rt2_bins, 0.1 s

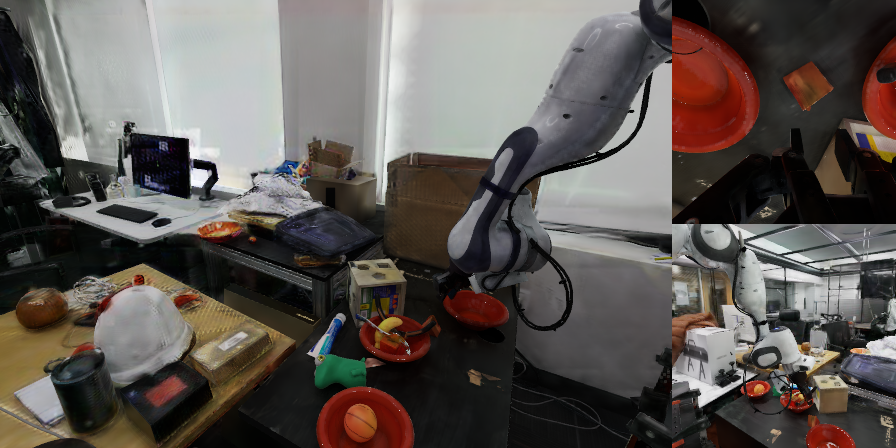R 607 -111 135, 33 -11 -94, 32 95 0, 30. Camera 244 584 604, 71 -61 -35, -65 -76 1

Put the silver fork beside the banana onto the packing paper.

0 128 139 129 129 129 127 167
